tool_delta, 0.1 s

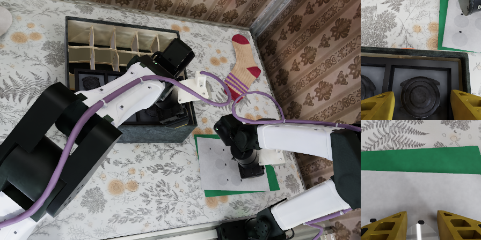R 525 705 285, 69 72 8, 13 -2 -99, 26. L 240 609 371, 62 77 18, 28 1 -96, 48. Camera 723, 33 82 46, 93 -38 0

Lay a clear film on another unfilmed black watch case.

R499502502499500500499 L498498507500500500501
